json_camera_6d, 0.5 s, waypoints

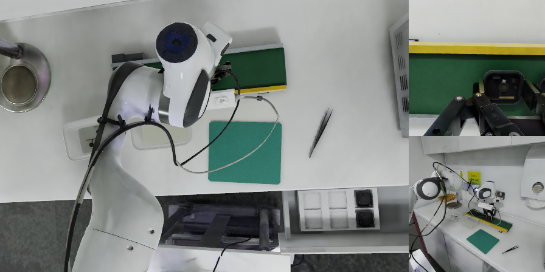R 12 -156 863, 17 -1 98, -98 9 17, 50. Camera 917, -17 1 -99
{"arm": {"position": [0.012, -0.156, 0.863], "rotation": [0.094, 0.996, -0.002, -0.980, 0.093, 0.174], "gripper": 0.050}}

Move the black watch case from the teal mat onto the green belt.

{"arm": {"position": [0.011, -0.164, 0.873], "rotation": [0.079, 0.997, -0.003, -0.982, 0.078, 0.174], "gripper": 0.010}}
